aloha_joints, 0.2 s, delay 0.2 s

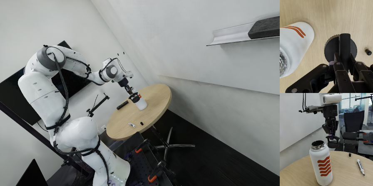R joints 52 11 -1 -126 4 138 -120, 348 436 206, -1 3 -100, -20 -98 -3, 17. Camera 261 -606 593, 13 92 -36, 77 -32 -55
[0.903, 0.188, -0.013, -2.196, 0.066, 2.403, -2.101, 0.20]

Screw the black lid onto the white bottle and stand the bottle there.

[0.904, 0.117, 0.010, -2.005, 0.014, 2.125, -2.119, 0.00]
